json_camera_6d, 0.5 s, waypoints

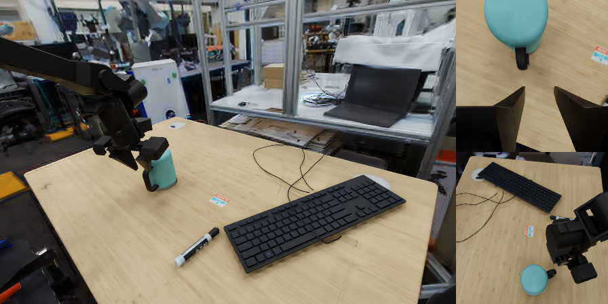R -229 41 603, 15 76 63, 95 7 -31, 39. Camera 430, -9 -88 -47
{"arm": {"position": [-0.229, 0.041, 0.603], "rotation": [0.278, -0.647, 0.711, 0.949, 0.069, -0.308], "gripper": 0.039}}

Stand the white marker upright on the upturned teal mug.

{"arm": {"position": [-0.074, 0.166, 0.509], "rotation": [0.683, -0.193, 0.705, 0.727, 0.269, -0.631], "gripper": 0.039}}
